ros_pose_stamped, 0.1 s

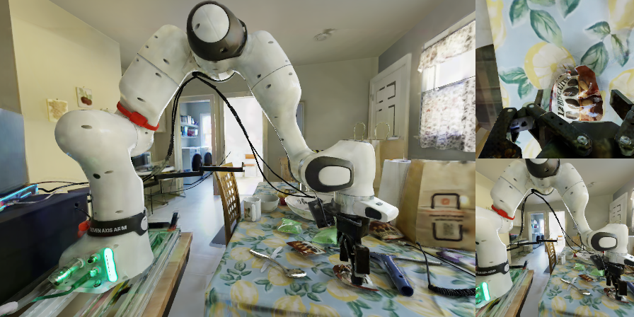R 590 -35 25, -2 0 -100, 27 96 -1, 88. Camera 273 -485 373, 6 99 -8, 100 -6 -3
pose: {position: {x: 0.5900, y: -0.0353, z: 0.0251}, orientation: {x: -0.138, y: -0.990, z: 0.002, w: 0.009}}
gripper: {position: 0.0878}

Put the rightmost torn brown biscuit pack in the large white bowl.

pose: {position: {x: 0.5979, y: -0.0368, z: 0.0135}, orientation: {x: -0.141, y: -0.990, z: 0.000, w: -0.002}}
